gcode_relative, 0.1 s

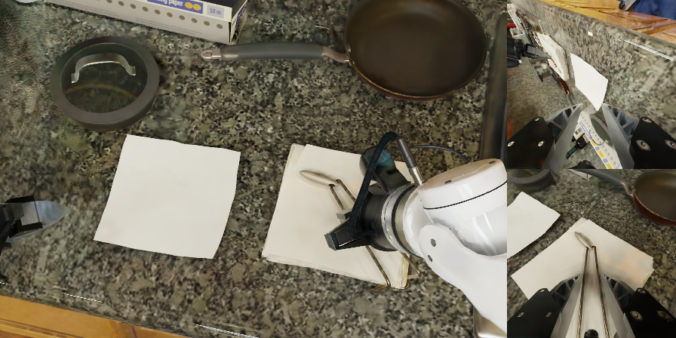R 545 -106 57, 44 30 -85, 56 -83 0, 27. L 470 252 87, 56 -63 -54, -2 64 -77, 30. Camera 88 -44 920, 50 8 -86, 15 -99 0

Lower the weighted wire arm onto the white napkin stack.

T1 G91 G1 X3.0 Y2.2 Z0.0 A0.2 B0.0 C-0.1 S22.1
T2 G91 G1 X0.2 Y0.1 Z0.4 A0.0 B0.0 C0.0 S29.7
